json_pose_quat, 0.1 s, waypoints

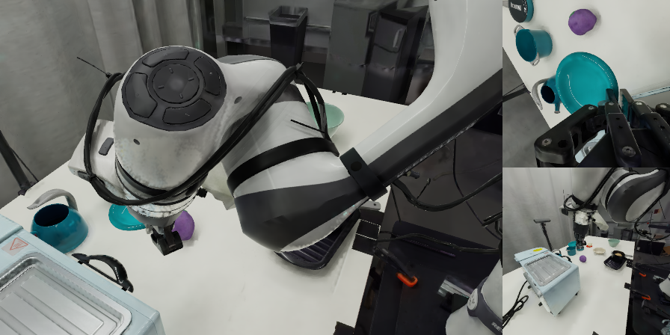R 550 200 274, 44 -27 -86, -72 48 -51, 11. Camera 257 481 682, 33 -71 -62, -91 -42 0
{"arm": {"position": [0.550, 0.200, 0.274], "rotation": [0.133, -0.457, 0.849, -0.230], "gripper": 0.011}}

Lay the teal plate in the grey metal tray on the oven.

{"arm": {"position": [0.549, 0.252, 0.278], "rotation": [0.143, -0.529, 0.807, -0.218], "gripper": 0.000}}
